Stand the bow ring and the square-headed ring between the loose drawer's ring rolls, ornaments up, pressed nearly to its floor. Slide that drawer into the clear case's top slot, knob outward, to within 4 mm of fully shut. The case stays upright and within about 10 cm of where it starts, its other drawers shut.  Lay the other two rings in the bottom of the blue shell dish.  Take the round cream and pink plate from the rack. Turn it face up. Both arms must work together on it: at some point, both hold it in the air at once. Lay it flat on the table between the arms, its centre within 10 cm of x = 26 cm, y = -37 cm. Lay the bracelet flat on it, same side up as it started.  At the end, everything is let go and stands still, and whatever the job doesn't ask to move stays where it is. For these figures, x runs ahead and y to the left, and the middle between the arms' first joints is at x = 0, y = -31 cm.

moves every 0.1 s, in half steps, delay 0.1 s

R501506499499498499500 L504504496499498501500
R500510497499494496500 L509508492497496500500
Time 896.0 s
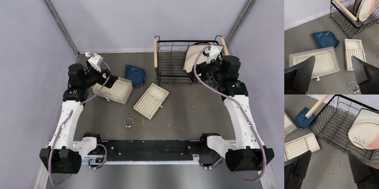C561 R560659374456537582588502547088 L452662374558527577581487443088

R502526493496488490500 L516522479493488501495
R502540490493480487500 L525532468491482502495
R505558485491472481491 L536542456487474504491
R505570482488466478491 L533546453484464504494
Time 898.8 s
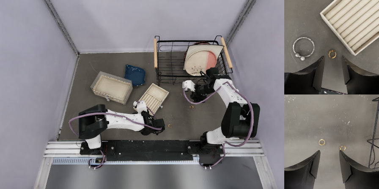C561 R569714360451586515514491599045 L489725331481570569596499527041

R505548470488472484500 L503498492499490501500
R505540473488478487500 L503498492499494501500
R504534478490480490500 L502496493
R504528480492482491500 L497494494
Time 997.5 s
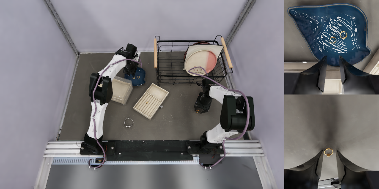C561 R582735348507599509586499450026 L473719412513593535594500465030

R497504500499502501494
R497504500499502501494
R497504500499502501494
R497504500499502501504
R497504500
R499488499
R499472499
R497456500
R499442499
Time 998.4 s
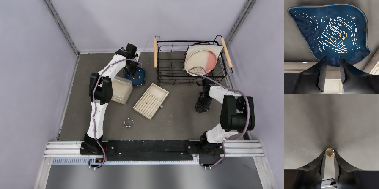C561 R582735348506599509587499450020 L473719412513593535594500465030

R498444504
R500450506
R500462503
R501468501
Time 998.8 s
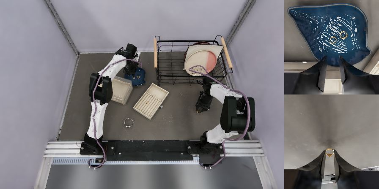C561 R582731348506600507587498450020 L473719412513593535594500465030

R500468506
R501468507
R501472507506502500500
R501482504
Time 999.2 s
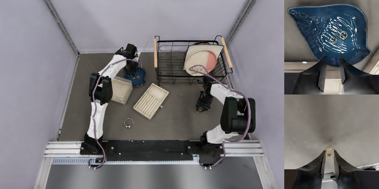C561 R582728348506599508587499450020 L473719412513593535594500465030

R500494500
hold
hold
hold
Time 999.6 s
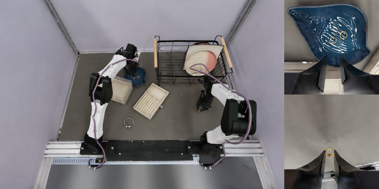C561 R581727348506599509586499450020 L473719412513593535594500465030

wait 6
R493500501 L499492496503502500500
R486496499 L498484491506504500500
R466486496500496500500 L492464477513510502500
R447478492 L487450463517516503500
